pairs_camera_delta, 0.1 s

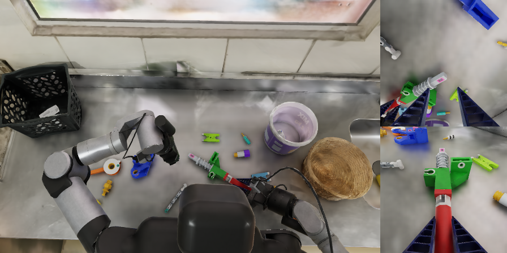R 183 224 1164, -77 -27 57, 53 -77 35, 24. L -56 101 1117, 20 33 92, -35 -85 38, 44. Camera 1181, 1 -40 -92

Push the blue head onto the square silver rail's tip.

R: rotation rx=-0.1 ry=+0.1 rz=+0.0 grip=-24 | L: position x=-32 y=-1 z=+5 rotation rx=-1.6 ry=-10.2 rz=-13.0 grip=+1
